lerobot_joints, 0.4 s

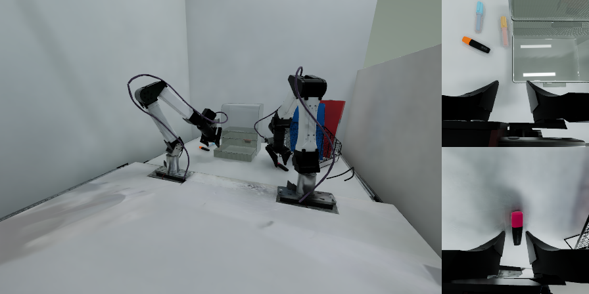R joints 22 98 50 -28 6 -11, 271 -198 25, 25 2 -97, 58 -81 14, 47. L joints -27 63 23 2 -24 -20, 275 202 94, 81 -3 -58, -2 -100 3, 65. Camera -700 -224 399, 89 34 -29, 36 -93 0
{"right_j1.pos": 22.4, "right_j2.pos": 97.8, "right_j3.pos": 50.0, "right_j4.pos": -27.8, "right_j5.pos": 5.6, "right_j6.pos": -11.0, "right_grip.pos": 53, "left_j1.pos": -27.3, "left_j2.pos": 63.4, "left_j3.pos": 22.5, "left_j4.pos": 2.0, "left_j5.pos": -24.0, "left_j6.pos": -19.6, "left_grip.pos": 72}

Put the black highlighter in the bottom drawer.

{"right_j1.pos": 22.4, "right_j2.pos": 97.9, "right_j3.pos": 50.0, "right_j4.pos": -27.8, "right_j5.pos": 5.6, "right_j6.pos": -11.0, "right_grip.pos": 53, "left_j1.pos": -10.7, "left_j2.pos": 73.9, "left_j3.pos": 36.2, "left_j4.pos": -7.1, "left_j5.pos": -5.9, "left_j6.pos": -4.0, "left_grip.pos": 71}
